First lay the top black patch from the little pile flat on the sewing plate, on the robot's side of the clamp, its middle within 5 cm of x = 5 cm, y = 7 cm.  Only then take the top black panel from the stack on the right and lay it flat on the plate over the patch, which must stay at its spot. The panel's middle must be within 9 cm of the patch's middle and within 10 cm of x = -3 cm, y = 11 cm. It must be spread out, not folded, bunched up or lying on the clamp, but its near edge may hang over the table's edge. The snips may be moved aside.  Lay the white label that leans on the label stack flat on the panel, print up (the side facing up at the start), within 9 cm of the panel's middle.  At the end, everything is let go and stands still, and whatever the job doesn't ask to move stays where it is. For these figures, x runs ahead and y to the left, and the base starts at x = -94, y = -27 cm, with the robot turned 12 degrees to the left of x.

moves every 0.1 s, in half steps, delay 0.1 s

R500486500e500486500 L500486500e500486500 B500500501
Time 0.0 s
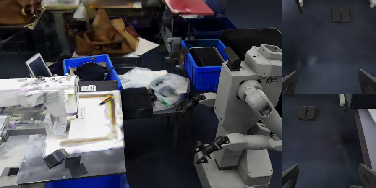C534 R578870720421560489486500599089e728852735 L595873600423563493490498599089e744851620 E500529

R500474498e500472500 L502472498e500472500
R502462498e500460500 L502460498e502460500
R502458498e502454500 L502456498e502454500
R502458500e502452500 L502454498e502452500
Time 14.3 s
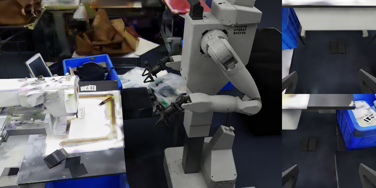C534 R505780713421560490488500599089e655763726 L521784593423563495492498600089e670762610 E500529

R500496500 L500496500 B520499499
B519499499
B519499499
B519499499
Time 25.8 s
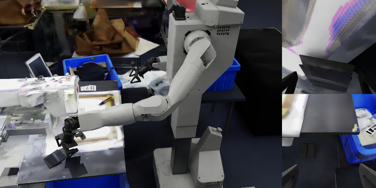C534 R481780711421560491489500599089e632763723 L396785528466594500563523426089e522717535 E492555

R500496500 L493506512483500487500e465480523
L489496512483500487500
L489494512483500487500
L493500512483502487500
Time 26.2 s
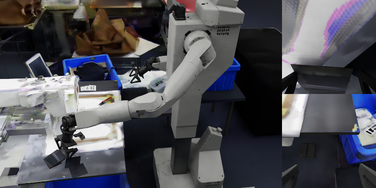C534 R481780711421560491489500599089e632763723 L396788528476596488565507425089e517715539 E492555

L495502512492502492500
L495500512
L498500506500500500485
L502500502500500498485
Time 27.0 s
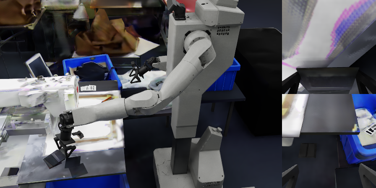C534 R481780711421560491489500599089e632763723 L395788530480596483565500424081e513715543 E492555

R500496500 L500488500
R500496500 L500480502
R500496500 L510468506
R500496500 L522458509
R498496500 L516468501e519478467
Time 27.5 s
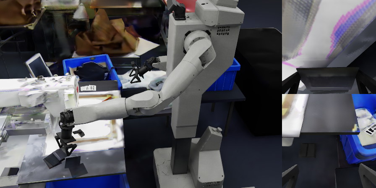C534 R481780711421560491489500599089e632763723 L397784533481597482564499423081e514714541 E492555

R500496500 L508484492e507482484
R500494500 L502494490
R500496500 L498494500
L498496500
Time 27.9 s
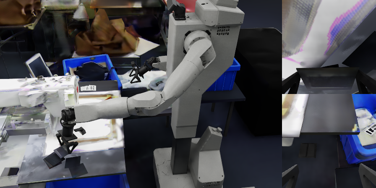C534 R481780711421560491489500599089e632763723 L399783532481597482565499424081e516712537 E492555

L498496500
R500496500 L498496502
R500496500 L498496502
L500496500
R500496500
R500496500
hold
hold
R500496500 L500496500
L500496500
R500496500 L500496500
L500496500
hold
R500496500 L500496500
hold
L500496500
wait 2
L500496500
hold
L510496508500502500490
L521496515500504500490
L541496526500508498490
L559496532500512498490
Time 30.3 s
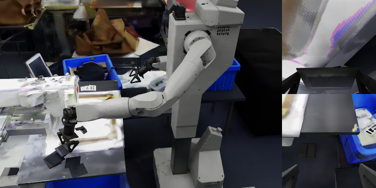C534 R481780711421560491489500599089e632763723 L400782535479596483563500422081e519712535 E492555

R500496500 L551498524500510500490
L553498522498508498490
L557496528498510498490
L564494543500514500490
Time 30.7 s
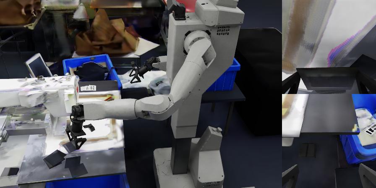C534 R481780711421560491489500599089e632763723 L412782542478596484556499417081e528712528 E492555

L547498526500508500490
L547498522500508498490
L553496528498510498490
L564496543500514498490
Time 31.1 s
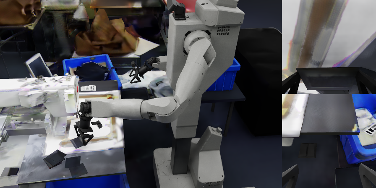C534 R481780711421560491489500599089e632763723 L421781549477596487550500413081e535712523 E492555

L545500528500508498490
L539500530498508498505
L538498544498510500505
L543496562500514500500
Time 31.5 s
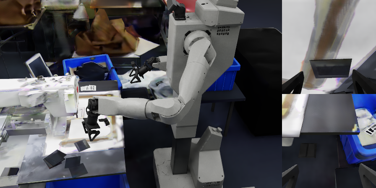C534 R481780711421560491489500599089e632763723 L428781556476596488545500411072e539711520 E492555

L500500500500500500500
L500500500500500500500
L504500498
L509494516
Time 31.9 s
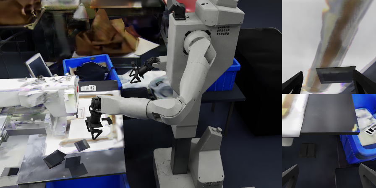C534 R481780711421560491489500599089e632763723 L431782559476596488543500410073e540711519 E492555

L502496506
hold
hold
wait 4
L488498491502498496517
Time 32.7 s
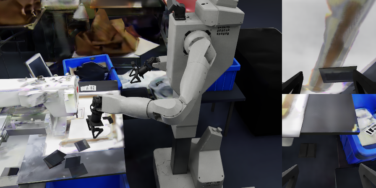C534 R481780711421560491489500599089e631763723 L431781560476596489542500409073e540711519 E492555

L477500479504494492517
L463504466505490488509
L454500464505490488500
L455498466504490490500
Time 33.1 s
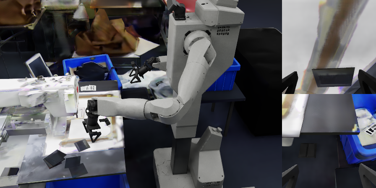C534 R481780711421560491489500599089e631763723 L428784555483598491546500411088e537712521 E492555

L465496477504494492500
L475502485504496494500
L480506489
L484506489502498498500
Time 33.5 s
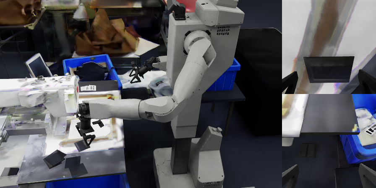C534 R481780711421560491489500599089e632763723 L422785550489599493550499414088e531713526 E492555

L486504493
L486500493502498498500
L488500495e482482507
L488502497e484482505
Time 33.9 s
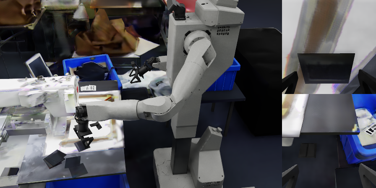C534 R481780711421560491489500599089e632763723 L419787548491599494552499414088e528713528 E492555

L488498495
L490496498
hold
L498498502
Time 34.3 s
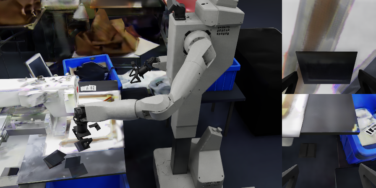C534 R481780711421560491489500599089e632763723 L418788548491599494552499415088e527712528 E492555

L498496502
L498496500
L500496500
hold
L500496500
L500496500
hold
L500496500
L500496500
L500496500
hold
L500496500
hold
L500496500
L500496498
L500496498
hold
R498496500
hold
R500496500
R500494500
R500496500
hold
L500500500
R500496500 L500504500
R500496500 L500508500
R498496500 L500512502
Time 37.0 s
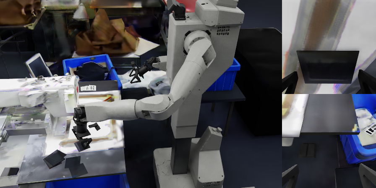C534 R481780711421560491489500599089e632763723 L417788547490599494552500414088e526712528 E492555

L500514504
R500496500 L500512506
R500496500 L500510504e492488502
L500506502e492486500
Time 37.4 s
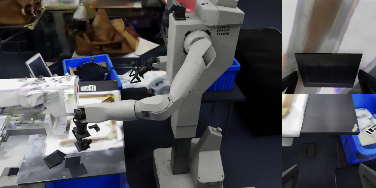C534 R481780711421560491489500599089e632763723 L417790548491599494551499414088e526712529 E492555

R500496500
L502504500
L502504502
R500496500 L502506502
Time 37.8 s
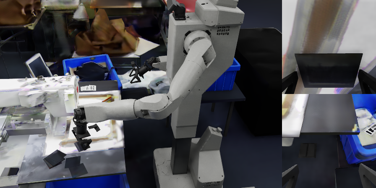C534 R481780711421560491489500599089e632763723 L417790548491599494551499414089e525711529 E492555

R500496500 L502504502
L502504502
L502504502
L502506502
L502504502
L502504502
L502506502
L502504502
L502504502
L502504502
L502506502
L502506502
R500496500 L502504502
L502504502
L502504502
L502504502
L502506502
L502506502
L502504502
L502504502
L502510500498498498500
L502514500496498496500
L502512500
L504512500
L506512502
L506512500
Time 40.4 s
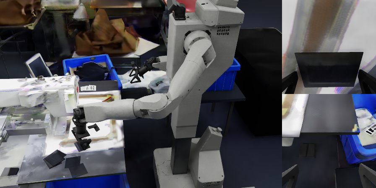C534 R481780711421560491489500599089e631763723 L417790548492599493551498414089e525711529 E492555

L506512500
L506512502
L506512502
L506512500
L506512500
L506512500
L506512500
L506512500
L506512500
L506512500
L506512502
L506512500
L506512500
L506512500
L506512500
L506512500
L506512500
L506512500
L506512500
L506512502
L506512500
L506512500
L506512500500498500500
L506512502
L506512500
L506512500500500500485
L506512502500500500485
L508512500500498498492
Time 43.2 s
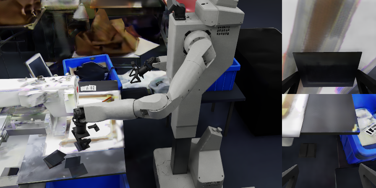C534 R481780711421560491489500599089e631763723 L416790548490599493551499414081e525711529 E492555

L510512500500498498494
L508510498500500498494
L508510498500500498494
L510502500500500498504
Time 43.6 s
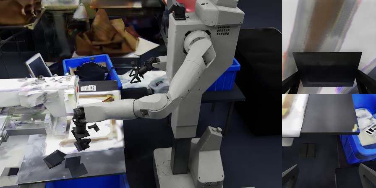C534 R481780711421560491489500599089e631763723 L416790548490599493552499414081e525711529 E492555

L510494500
L516476503
L520458507
L510462500e507472484
L500478492e502478492
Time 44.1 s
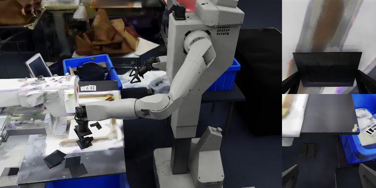C534 R481780711421560491489500599089e631763723 L420788550493600493551498414081e526710527 E492555

L492482492
L494486498
L496490498
L496490498
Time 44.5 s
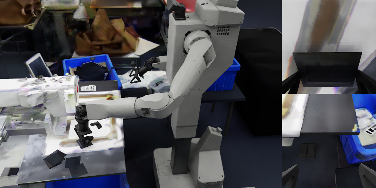C534 R481780711421560491489500599089e631763723 L420787549492599493551498414081e527708526 E492555

L498492498
L498492498
L500494498
L500496500
L498496502
L498496502
L500496502
L500496502
L500496502
L500496500
hold
L500496500
hold
L500496500
L500496500
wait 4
L504496506500502500500
L511496514500504500500
L523494527500508498500
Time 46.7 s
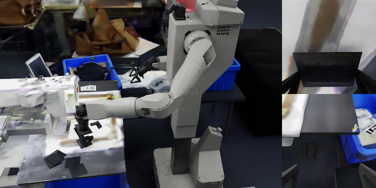C534 R481780711421560491489500599089e631763723 L420786550492599493551498414081e527708526 E492555

L536496537500512498500
L542496548500516500500
L544498556500516500500
L534504537498510498490
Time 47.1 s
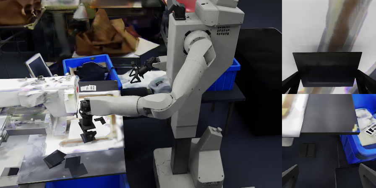C534 R481780711421560491489500599089e631763723 L426784561490599495542500409081e530707524 E492555

L526504541498510498490
L520500553498512498504
L516500549500510498500
L510502556500510500500
